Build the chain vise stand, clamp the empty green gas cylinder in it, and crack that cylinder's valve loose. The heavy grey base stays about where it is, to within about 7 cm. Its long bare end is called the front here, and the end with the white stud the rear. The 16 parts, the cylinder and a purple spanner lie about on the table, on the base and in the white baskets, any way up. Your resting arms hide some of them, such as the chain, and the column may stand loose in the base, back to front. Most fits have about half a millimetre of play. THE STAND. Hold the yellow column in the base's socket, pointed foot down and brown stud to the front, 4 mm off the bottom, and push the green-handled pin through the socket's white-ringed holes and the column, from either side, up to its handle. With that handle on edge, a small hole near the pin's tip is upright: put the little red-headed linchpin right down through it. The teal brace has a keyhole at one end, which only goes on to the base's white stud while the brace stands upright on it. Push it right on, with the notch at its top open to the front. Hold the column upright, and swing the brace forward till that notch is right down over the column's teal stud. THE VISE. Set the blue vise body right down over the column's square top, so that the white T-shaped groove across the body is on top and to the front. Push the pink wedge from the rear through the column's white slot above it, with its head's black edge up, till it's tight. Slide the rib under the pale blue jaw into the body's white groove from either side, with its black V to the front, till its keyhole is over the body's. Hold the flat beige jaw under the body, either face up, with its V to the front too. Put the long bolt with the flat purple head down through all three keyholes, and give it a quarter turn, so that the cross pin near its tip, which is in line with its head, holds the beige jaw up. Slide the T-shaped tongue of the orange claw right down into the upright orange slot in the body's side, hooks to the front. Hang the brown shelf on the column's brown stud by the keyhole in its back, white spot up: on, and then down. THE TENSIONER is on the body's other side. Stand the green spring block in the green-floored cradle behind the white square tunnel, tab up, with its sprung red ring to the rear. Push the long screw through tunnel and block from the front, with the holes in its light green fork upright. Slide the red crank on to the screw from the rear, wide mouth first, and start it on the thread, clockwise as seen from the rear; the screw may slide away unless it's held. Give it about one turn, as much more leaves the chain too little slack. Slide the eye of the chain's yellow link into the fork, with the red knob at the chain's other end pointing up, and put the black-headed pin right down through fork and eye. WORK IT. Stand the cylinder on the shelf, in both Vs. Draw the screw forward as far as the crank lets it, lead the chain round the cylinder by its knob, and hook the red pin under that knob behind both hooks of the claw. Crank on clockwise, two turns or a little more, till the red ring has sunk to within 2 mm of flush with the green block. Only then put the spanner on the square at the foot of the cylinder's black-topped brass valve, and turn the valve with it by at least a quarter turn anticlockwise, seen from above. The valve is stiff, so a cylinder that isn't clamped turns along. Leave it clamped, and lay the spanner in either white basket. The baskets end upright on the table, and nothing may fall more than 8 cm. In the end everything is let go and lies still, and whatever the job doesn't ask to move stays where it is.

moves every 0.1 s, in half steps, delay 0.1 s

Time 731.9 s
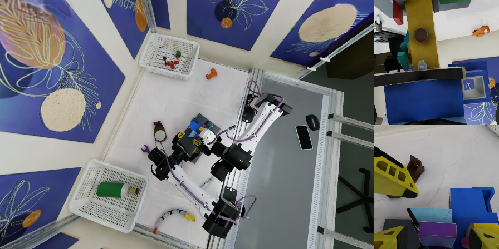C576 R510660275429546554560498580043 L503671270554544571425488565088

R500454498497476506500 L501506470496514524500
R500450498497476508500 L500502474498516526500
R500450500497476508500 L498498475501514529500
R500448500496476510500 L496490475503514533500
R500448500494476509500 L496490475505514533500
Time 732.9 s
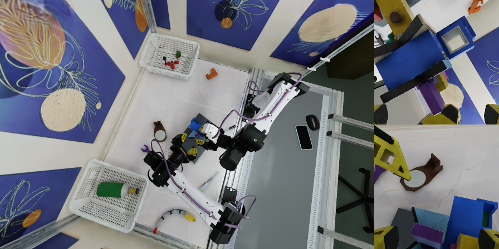C576 R511655278420550535541501591056 L502661268551545573447450568071

R516484576462530508500 L495488479513518547500
R523494583461536506500 L493488479513518547500
R529498586461538504500 L491490480512518549500
R532500588461540504500 L489494482512518549500
R533498584463538504500 L491498482511518546500
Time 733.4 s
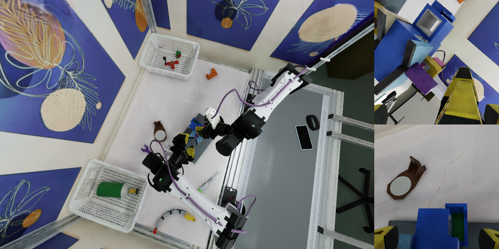C576 R512655291427557539558520579056 L502655268548545575470428562071

R530498574467534505500 L491500482509516544500
R528498563473528504500 L488502484506512539500
R523494542481518505500 L488508484499508528500
R522494538485516504500 L488510484498506524500
R521492536487514504500 L488514486496504522500
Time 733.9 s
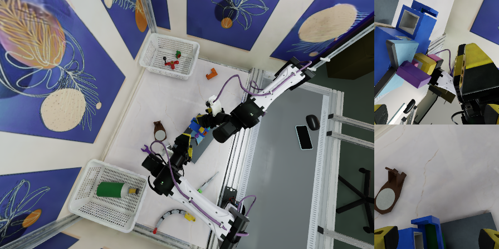C576 R515658302435564542571532563056 L502652267546545577491416554071

R520492540487514504500 L488514484494504521500
R520490538489512504500 L490514486495502519500
R519488533489510504500 L488512486495502519500
R519488532489510504500 L488512486495502519500
R519490533491510505500 L488514486495502519500
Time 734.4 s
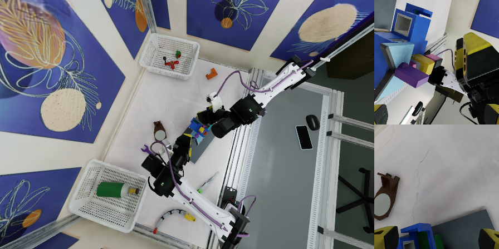C576 R516659306439567542576535555056 L502651267545545577499414551071

R519490532493508505500 L488514488493500517500
R516488525495506505500 L486516488491500515500
R513486518497504506500 L486516488492498513500
R514484514 L486518488490498511500
R514484516 L486518488490496511500
